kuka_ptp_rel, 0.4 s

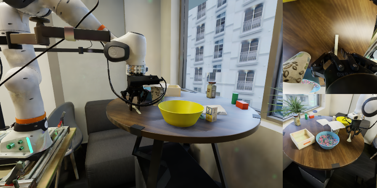R joints 16 -4 -24 -135 9 130 -116, 482 -46 15, -2 14 -99, -98 -19 -1, 35. Camera 383 -758 243, 18 96 -22, 98 -19 -1

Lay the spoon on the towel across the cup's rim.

PTP_REL {A1 -0.58, A2 -0.04, A3 0.57, A4 -0.03, A5 0.01, A6 -0.04, A7 -0.03}
GRIP(36.3)
